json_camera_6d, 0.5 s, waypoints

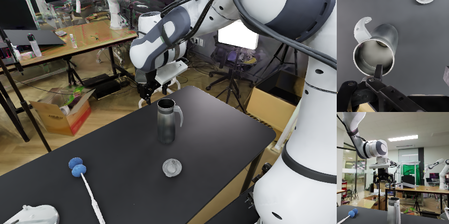R -49 -54 874, 3 74 68, -69 50 -52, 88. Camera 803, 0 -78 -63
{"arm": {"position": [-0.049, -0.054, 0.874], "rotation": [0.726, 0.449, -0.521, -0.687, 0.505, -0.522], "gripper": 0.088}}

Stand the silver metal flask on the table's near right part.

{"arm": {"position": [-0.031, -0.076, 0.955], "rotation": [0.746, 0.418, -0.518, -0.666, 0.466, -0.583], "gripper": 0.088}}
